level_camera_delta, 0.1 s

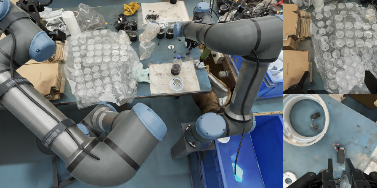R 332 902 840, 0 100 -1, 55 -1 -83, 23. L -389 531 534, -4 87 49, 100 0 10, 88. Camera 961, -1 89 46, 100 1 0

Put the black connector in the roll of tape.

R496504488500510500499
